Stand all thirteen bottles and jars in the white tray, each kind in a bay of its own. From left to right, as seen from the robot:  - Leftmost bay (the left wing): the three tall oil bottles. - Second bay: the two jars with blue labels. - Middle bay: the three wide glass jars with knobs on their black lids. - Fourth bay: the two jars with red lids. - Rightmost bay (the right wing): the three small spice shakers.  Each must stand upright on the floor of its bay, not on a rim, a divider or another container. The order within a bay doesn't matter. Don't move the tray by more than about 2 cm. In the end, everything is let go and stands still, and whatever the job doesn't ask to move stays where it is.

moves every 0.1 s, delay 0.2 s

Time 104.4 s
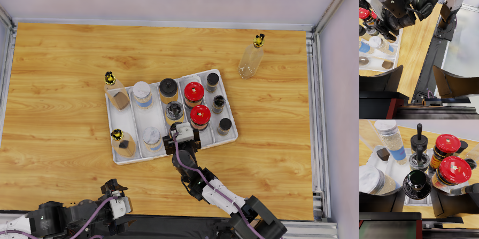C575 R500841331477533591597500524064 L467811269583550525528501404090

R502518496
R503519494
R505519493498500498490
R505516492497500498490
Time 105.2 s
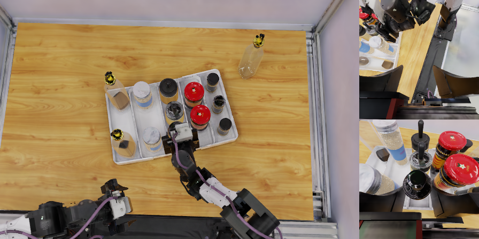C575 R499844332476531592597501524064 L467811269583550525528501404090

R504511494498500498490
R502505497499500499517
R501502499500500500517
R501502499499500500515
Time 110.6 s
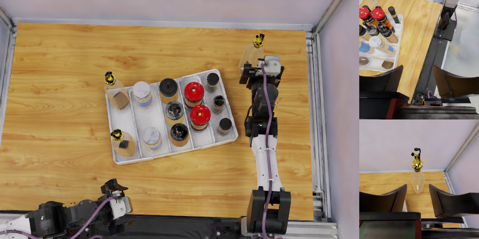C575 R563804378505516599600502494065 L467811269583550525528501404090

R497504532
R499506526500500500500
R501506522499500500500
R501505517
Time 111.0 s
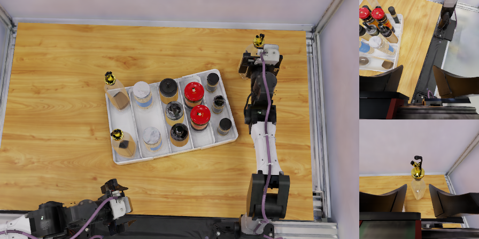C575 R563806388505515599600502495065 L467811269583550525528501404090

R501504514499500500500
R500504509
R499503506
R499502503
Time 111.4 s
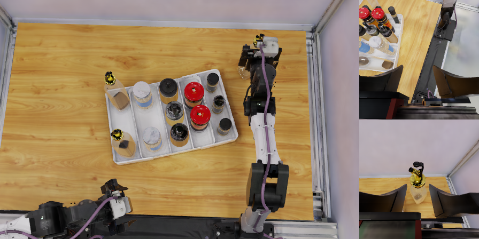C575 R563808394505516599600502495065 L467811269583550525528501404090

hold
hold
hold
hold
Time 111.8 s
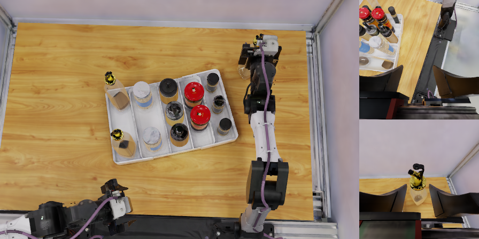C575 R563808395505515599600502495065 L467811269583550525528501404090

hold
R499502499498500500460
R499503499498500500460
R499503499498500500464
R499502499499500500487
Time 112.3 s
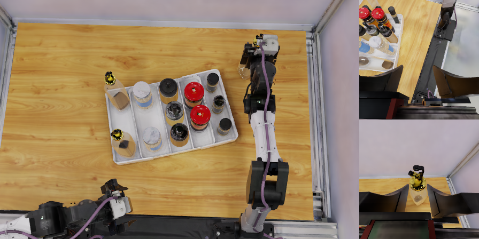C575 R563808395505516599600502495042 L467811269583550525528501404090

R500502499499500500487
R500502499499500500488
R497473500506499500490
R493445501513497500490
R494435499512498500490
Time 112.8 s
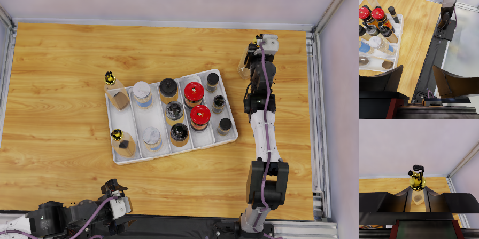C575 R563808395505516599600502495030 L467811269583550525528501404090

R496427497512498500490
R492411492513498500490
R489395486515497499490
R481381474518496499490
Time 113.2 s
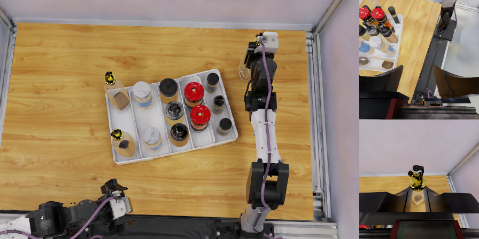C575 R563807395505522597600502495030 L467811269583550525528501404090

R475371462520495500490
R464367446521493500490
R457368437521491501490
R449378431520488501490
